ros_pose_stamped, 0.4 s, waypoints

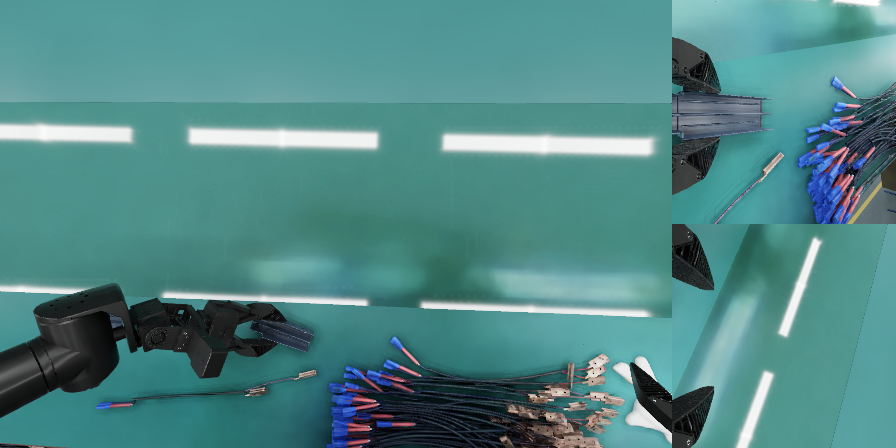R 273 -443 221, 53 23 -82, 38 -93 -1, 92. L 221 155 31, -22 -67 -71, -94 33 -2, 45. Camera 412 -5 725, 6 6 -100, 3 -100 -6
right_pose: {position: {x: 0.2731, y: -0.4429, z: 0.2207}, orientation: {x: -0.936, y: -0.182, z: -0.294, w: 0.064}}
right_gripper: {position: 0.0924}
left_pose: {position: {x: 0.2206, y: 0.1548, z: 0.0307}, orientation: {x: 0.531, y: -0.757, z: 0.226, w: 0.306}}
left_gripper: {position: 0.0448}

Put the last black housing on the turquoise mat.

left_pose: {position: {x: 0.1997, y: 0.1691, z: 0.0232}, orientation: {x: 0.533, y: -0.755, z: 0.223, w: 0.310}}
left_gripper: {position: 0.0000}
